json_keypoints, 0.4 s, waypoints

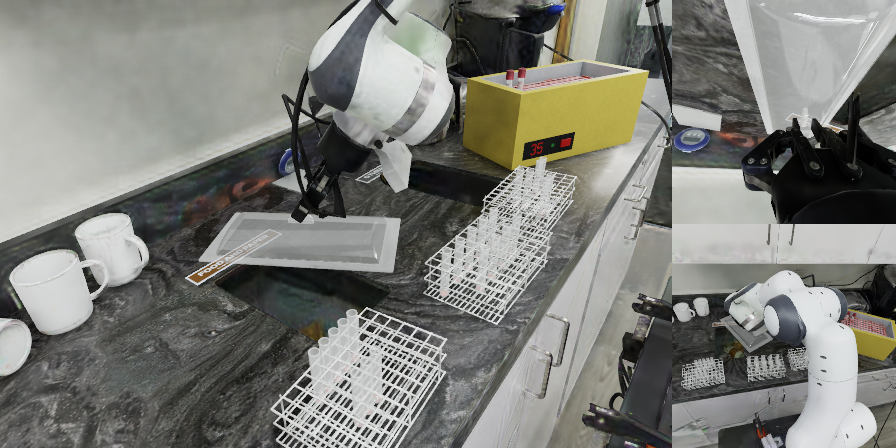R 662 265 57, 46 34 -82, -59 81 0, 27. Camera 105 671 414, 66 -57 -49, -68 -73 -7
{"arm": {"points": [606.0, 224.3, 155.4, 675.5, 246.4, 57.3, 647.8, 284.4, 57.5]}}

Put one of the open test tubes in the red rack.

{"arm": {"points": [559.8, 170.6, 246.9, 626.4, 184.5, 145.3, 601.9, 224.6, 145.6]}}
